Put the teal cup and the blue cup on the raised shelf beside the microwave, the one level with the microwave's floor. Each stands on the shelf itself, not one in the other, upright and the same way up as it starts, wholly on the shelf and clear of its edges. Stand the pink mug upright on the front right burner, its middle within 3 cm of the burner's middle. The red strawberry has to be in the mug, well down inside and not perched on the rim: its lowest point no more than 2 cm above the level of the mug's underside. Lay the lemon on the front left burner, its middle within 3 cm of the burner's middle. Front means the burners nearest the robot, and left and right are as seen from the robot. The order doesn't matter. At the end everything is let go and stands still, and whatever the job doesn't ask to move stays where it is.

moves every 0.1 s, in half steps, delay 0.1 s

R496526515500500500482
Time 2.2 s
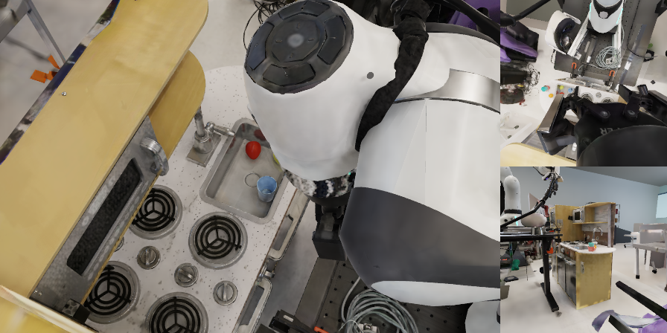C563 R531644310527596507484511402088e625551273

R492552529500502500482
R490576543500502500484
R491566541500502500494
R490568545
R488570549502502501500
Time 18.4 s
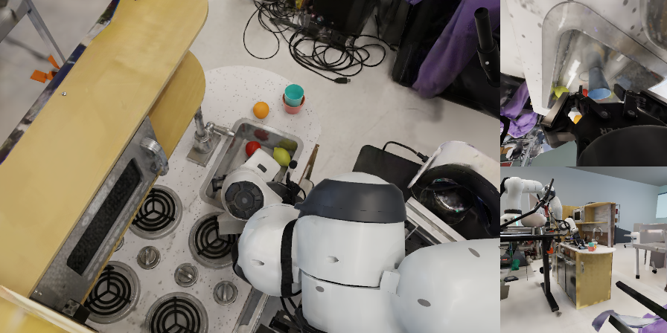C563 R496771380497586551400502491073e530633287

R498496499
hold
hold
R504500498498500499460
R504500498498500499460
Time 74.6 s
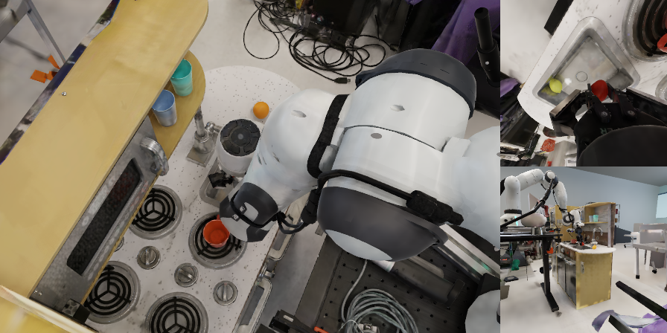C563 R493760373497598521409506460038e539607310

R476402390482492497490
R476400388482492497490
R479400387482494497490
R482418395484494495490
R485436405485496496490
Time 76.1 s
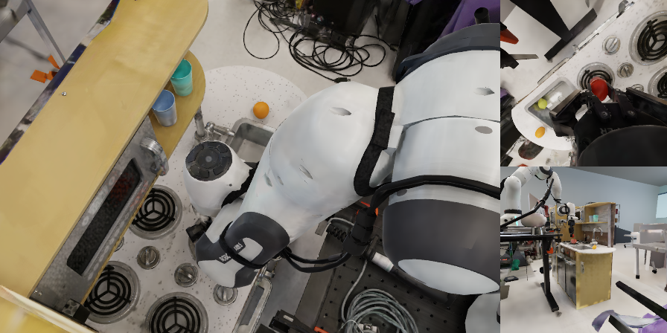C563 R487743334501600501415501448038e545586299

R475532519502508504490
R474528520502508504490
R474528520502508507490
R473528522502508507490
R474524520502508507490
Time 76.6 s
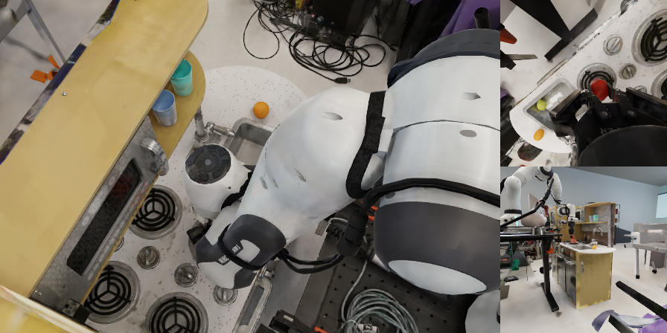C563 R487746334502600500415502448038e544588299

R476520522501508506490
R474516520501508506490
R474514520501508506490
R475512519502508504490
R477514520502508504490
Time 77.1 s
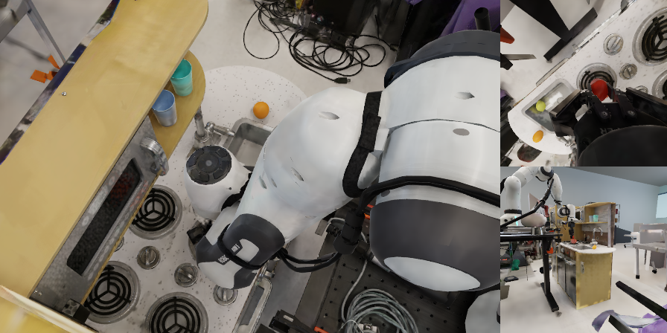C563 R487747334501600500415501448038e543590300

R479514517502506504490
R487512513502506504490
R492508507
hold
hold
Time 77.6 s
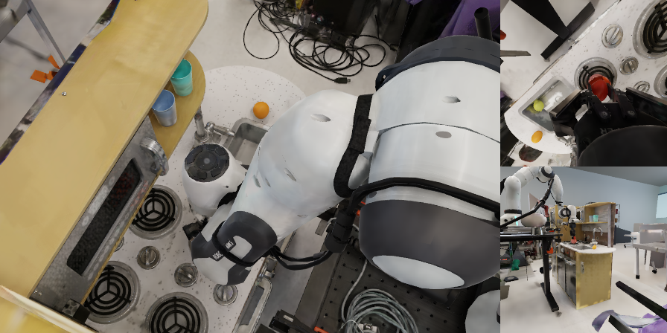C563 R484749337499600501413500450038e542592301

R500494497
R501494496
R502494497
R502494497
R504494498
R504494498
R504494498
R504494498
R504494498500500500517
R504494498500500500517
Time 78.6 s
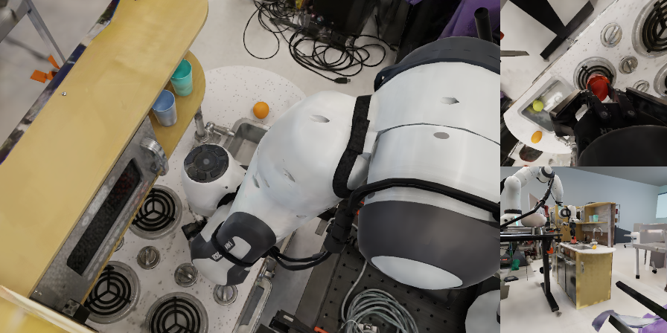C563 R483749337499600501413500451038e542592301

R507496498500500497517
R507496498500500497511
R504478498
R504456498
R517450523501496496500
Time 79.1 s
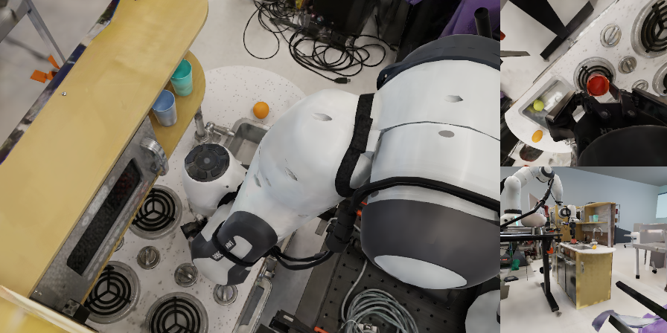C563 R483747337498600501413499451055e543591301

R536448548502494491500
R540462549500492490500
R547488560501490488500
R550514566500486487500
R552530573501486486500
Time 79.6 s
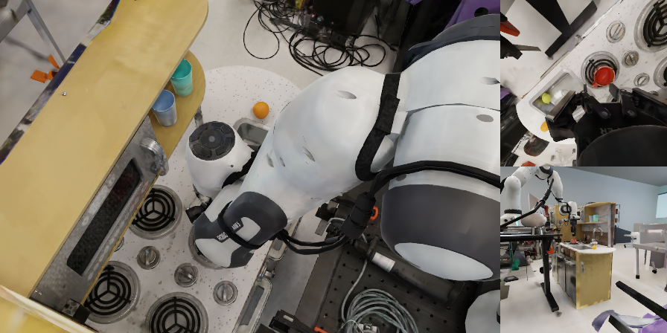C563 R488740344500600502413501450055e546586302

R553542582501486486500
R551550588503484487500
R545554586503484487500
R541554590503484487500
R536552594504484488500
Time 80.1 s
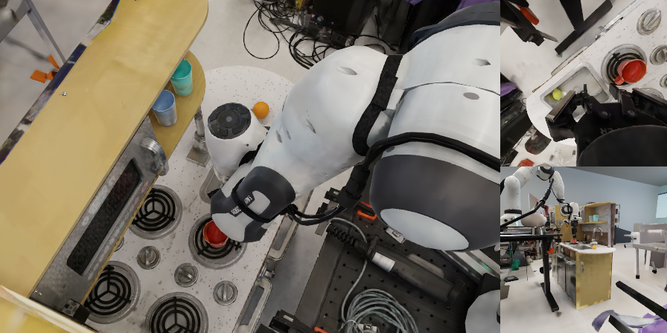C563 R498745356506600503416507446055e546589308

R536550594504486488500
R538546595504486488500
R541542597504486488500
R540538595504486488500
R544532597504488488500
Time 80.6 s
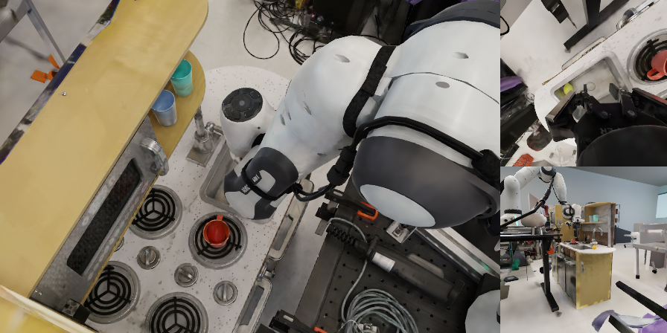C563 R507750370511599506419513443055e546594314

R545528598504488488500
R545526596504488488500
R541538590503488490500
R534548580503490490500
R527554569503490490500
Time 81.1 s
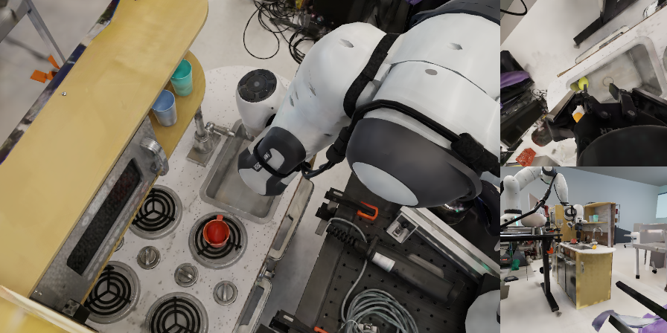C563 R516753385514598510421517441055e547598320

R521554562502490491500
R512546550503490492500
R505546539502492494500
R498544532502492494500
R496542528501492496500
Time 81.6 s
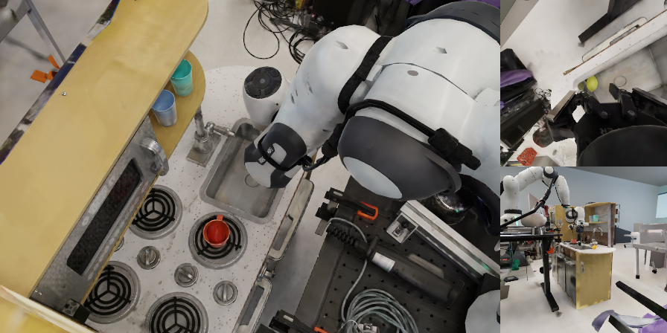C563 R520758391517598511422520441055e547604324

R496542525501492496500
R496540525501492496500
R496540525501492496500
R497540523501494498500
R497536523501494498500
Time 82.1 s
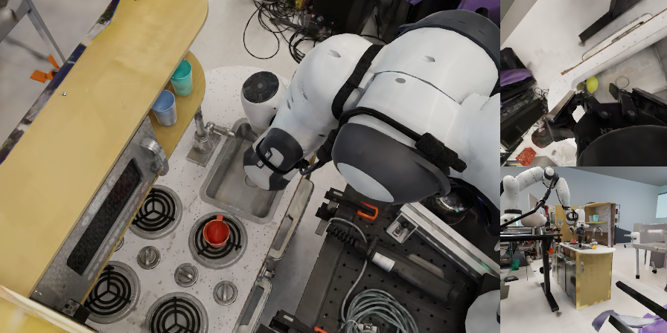C563 R520762392518598511423521440055e546608325

R498530522501494498500
R494524521501494498500
R494522521501494498500
R494520518501494498500
R497520518501494498500
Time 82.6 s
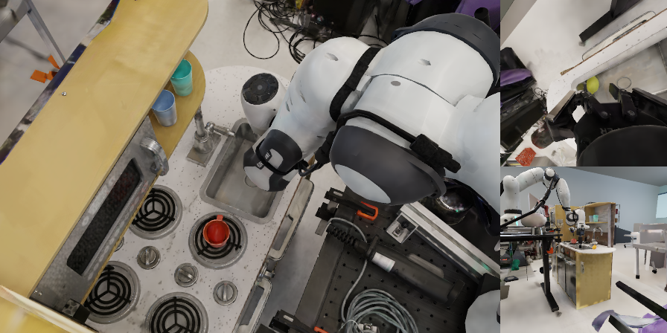C563 R520764392518598511423521440055e545610325

R498520516
R499516512
R498510506
R497502500
R497498498
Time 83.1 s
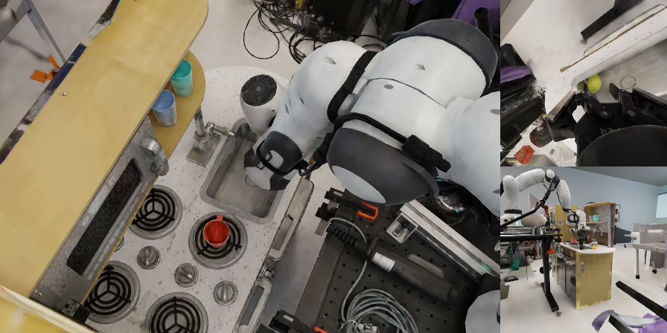C563 R520767395518597513425522438055e545613326

R498494496
R501494496
R501494496
R502494497
R502494497
R502494497
R502494497
R502494497
R504510498505504494500
R506528499510510487500
R504544501516514479500
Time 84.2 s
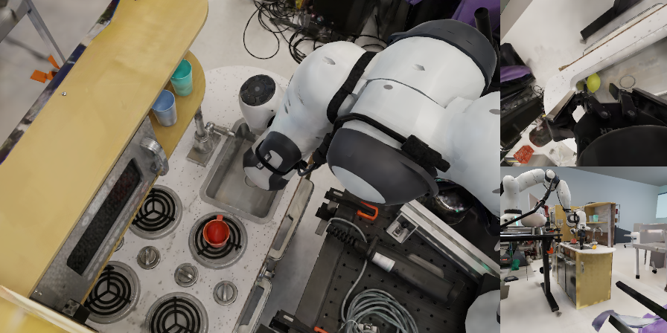C563 R520767395519597512424522439055e545614326

R499558507521514476500
R494556511522510479500
R492550517519504485500
R492536519515502491500
R492524519512502494500
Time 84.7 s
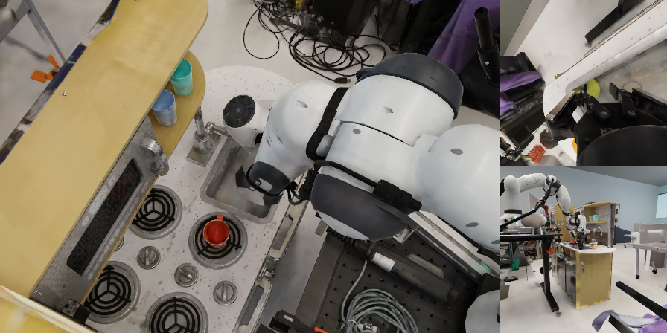C563 R520774392529594517423534445055e540621320

R483514512504500501500
R473508502501498506500
R474506500499498507500
R472506494497498510500
R472506491496498512500
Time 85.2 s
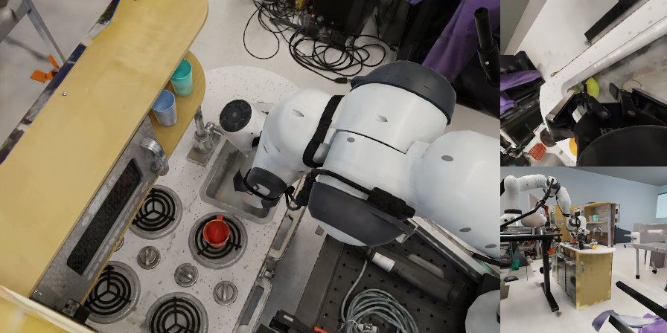C563 R519775393529594518423534445055e539624319

R470506490495498514500
R470506490493496515500
R476506492495496514500
R477508490496496512500
R480508487496498512500
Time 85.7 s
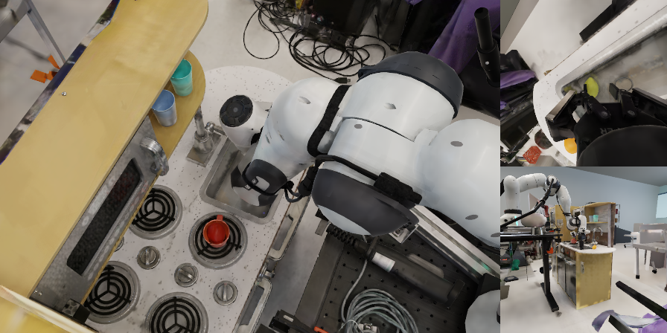C563 R515774392524596515423528443055e541622322

R480508487496498512500
R484508488497498510500
R490510490498498509500
R495510491499498507500
R496510492
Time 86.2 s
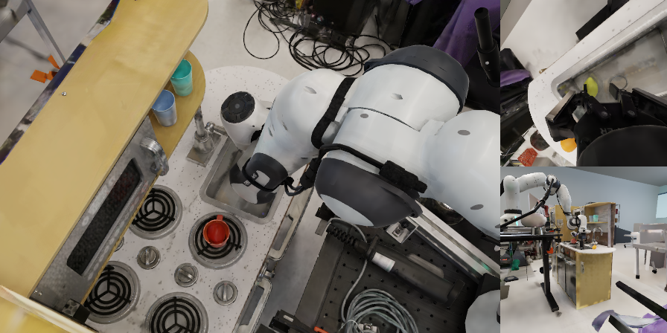C563 R513774391521597513422524442055e542621323

R496510492
R497510490
R499508492
R499508492
R499508492
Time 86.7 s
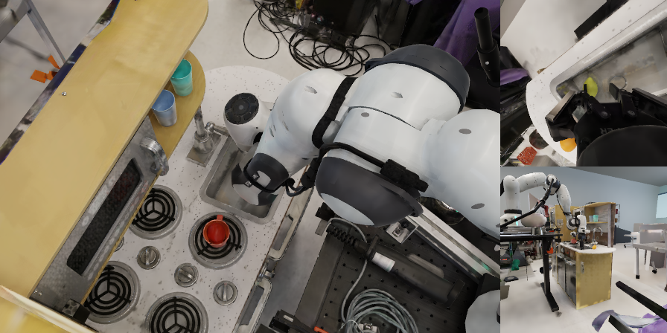C563 R512774391518597513422523442055e542621324

R498508493
R499508494
R499508494
R499508494
R499508494
R499508494
R499508494
R499508494
R499508494
R499496494
R499486494
R502484504503504500500
R504482511507506501500
R507482521512508501500
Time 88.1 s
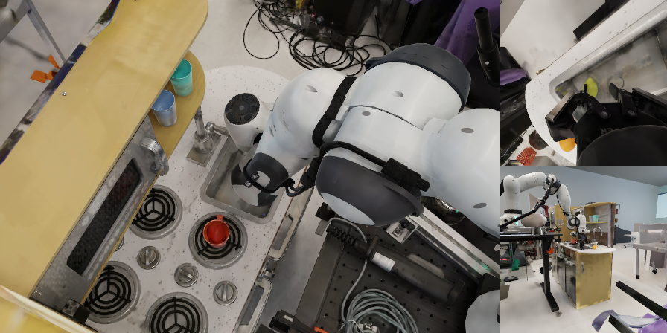C563 R512774390517598513422522442055e542620323

R509480525514510501500
R511482529514512501500
R510482533516512499500
R508484532516510499500
R506484528514508498500
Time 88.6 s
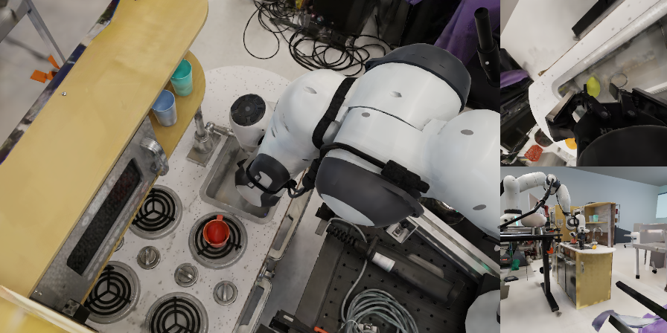C563 R513774392515598516419522446055e542620323

R504488521512506497500
R504488518510504497500
R501490518508504496500
R502490520508504496500
R502492517508502496500
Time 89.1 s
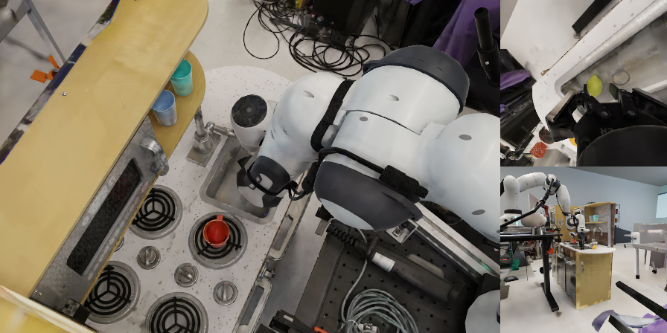C563 R513773393515597519417523449055e541620322

R501496508
hold
hold
hold
hold
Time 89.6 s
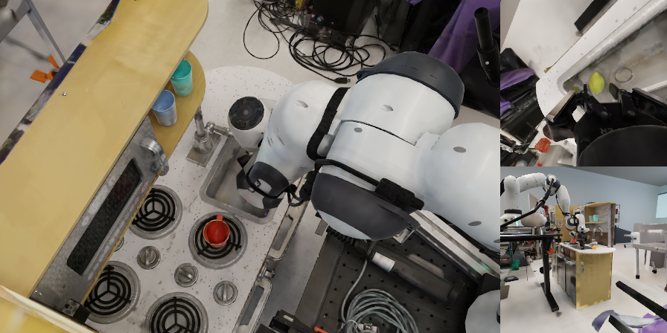C563 R513772395517596522417526450055e540621320

hold
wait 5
R499512502
R500520503500502503500
R502528504
R504530505
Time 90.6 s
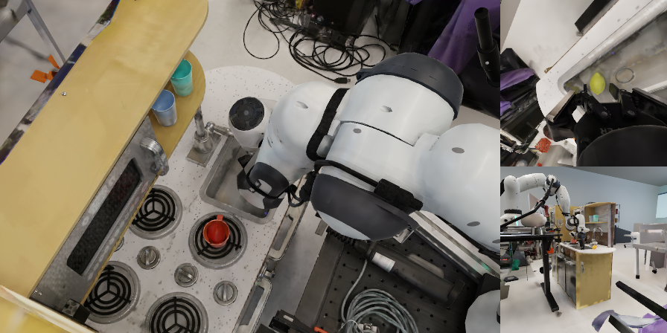C563 R514772395517596522417526450055e540621320

R501532506501502506500
R498530506502502507500
R495524504502500507500
R493524502501500508500
R493522502501502508500
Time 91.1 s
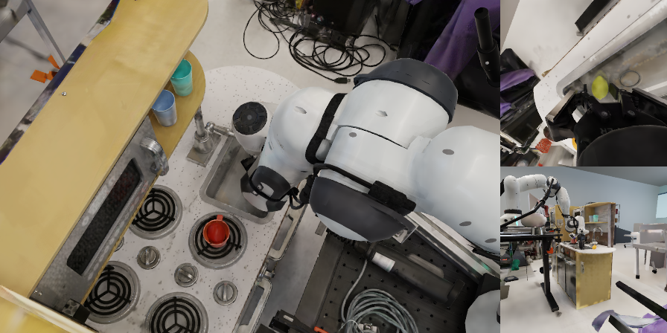C563 R516776395517596523417527450055e540625321

R493518502501502508500
R493514502501502506500
R492510501
R490508500
R492506501
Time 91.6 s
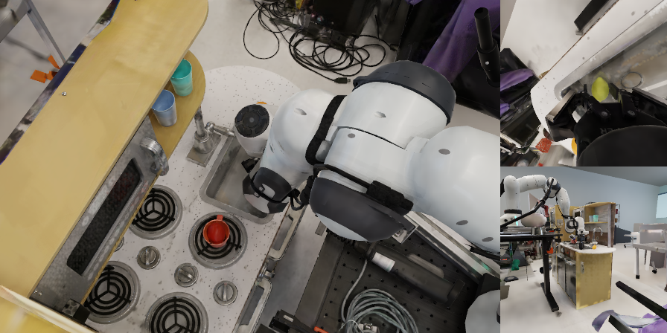C563 R516778396516596523417526451055e540626321

R493506499
R494506501
R497506500
R499504502
hold
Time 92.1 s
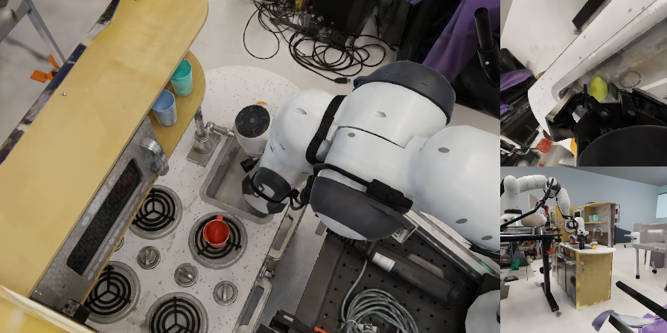C563 R515779396515596523416525451055e540627322

hold
hold
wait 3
R501498498500500500460
R501498498500500500460
R500498497500498500460
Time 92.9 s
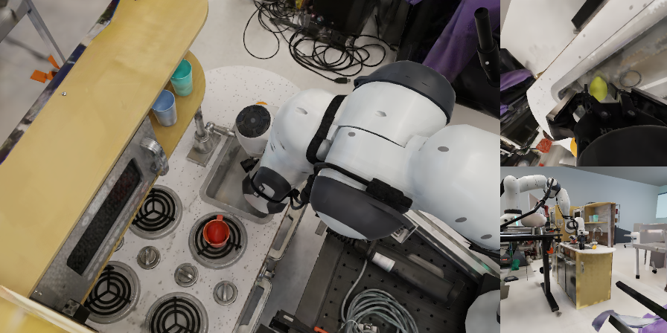C563 R515779396514596523416524452047e540627322

R500498497500498500460
R500498497500498500465
R501498496500500500466
R497480490500500500466
R493464482
